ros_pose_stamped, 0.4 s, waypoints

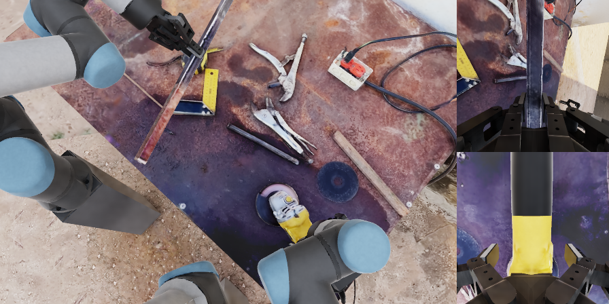R 321 -260 100, 3 10 -99, -97 22 0, 85. L 422 191 263, 24 -73 -64, 20 -61 77, 19. Camera 175 -143 909, 20 18 -96, 68 -73 0
right_pose: {position: {x: 0.3213, y: -0.2597, z: 0.1004}, orientation: {x: -0.622, y: 0.781, z: 0.031, w: 0.041}}
right_gripper: {position: 0.0849}
left_pose: {position: {x: 0.4220, y: 0.1912, z: 0.2633}, orientation: {x: 0.894, y: 0.145, z: 0.067, w: 0.419}}
left_gripper: {position: 0.0187}

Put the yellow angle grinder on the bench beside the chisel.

right_pose: {position: {x: 0.3213, y: -0.2599, z: 0.0540}, orientation: {x: -0.623, y: 0.781, z: 0.031, w: 0.040}}
left_pose: {position: {x: 0.4221, y: 0.1913, z: 0.2632}, orientation: {x: 0.893, y: 0.145, z: 0.068, w: 0.420}}
left_gripper: {position: 0.0002}
